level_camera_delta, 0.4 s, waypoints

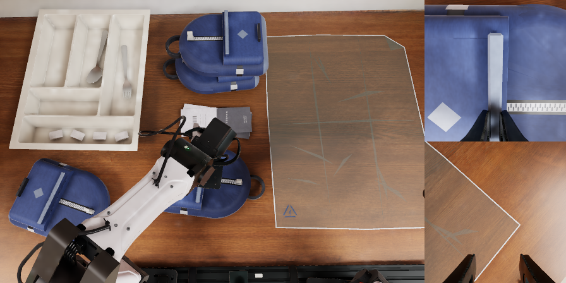R 494 684 100, 37 87 33, 66 0 -75, 35. L -39 807 195, 2 99 17, 99 0 -13, 9. Camera 896, -2 95 32, 100 2 0

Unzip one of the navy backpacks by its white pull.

R500500500500500500499 L500471500500469500491
